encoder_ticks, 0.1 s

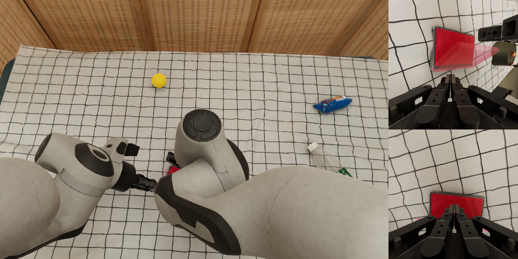R joints 8 14 23 -140 -1 155 -1, 422 20 84, 0 9 -100, -24 -97 -9, 1. L joints -9 11 4 -150 -65 133 21, 365 104 64, -12 -65 -75, -19 -73 66, 1. Camera 231 -1 870, 37 1 -93, 3 -100 0
2140,2204,2305,459,2036,3811,2041,1,1944,2171,2093,347,1305,3557,2283,1

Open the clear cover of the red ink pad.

2107,2269,2330,519,2087,3775,1973,0,1971,2085,2131,310,1410,3502,2218,0
